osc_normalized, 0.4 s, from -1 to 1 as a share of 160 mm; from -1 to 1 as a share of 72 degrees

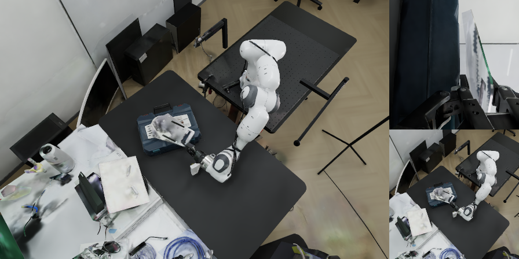R 620 -43 109, 2 -100 -2, 2 -2 100, 23. Camera 1028 431 1520, -33 -31 -89, -68 73 0

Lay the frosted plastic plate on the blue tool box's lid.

[0.000, 0.001, -0.003, 0.003, 0.005, 0.002, -0.41]
